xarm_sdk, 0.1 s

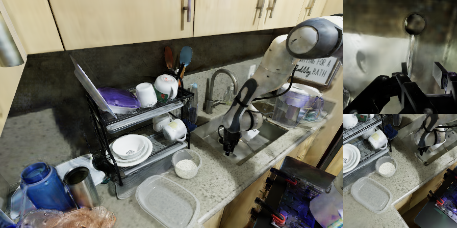R 438 -160 -45, -2 7 -100, 13 99 7, 39. Camera 212 598 659, 57 -64 -52, -75 -66 -1
arm.set_servo_cartesian([438.1, -160.3, -45.3, 176.0, -1.5, 172.6])
arm.set_gripper_position(392)

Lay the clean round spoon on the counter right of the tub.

arm.set_servo_cartesian([446.9, -161.8, -56.3, 175.2, -0.1, 172.1])
arm.set_gripper_position(397)
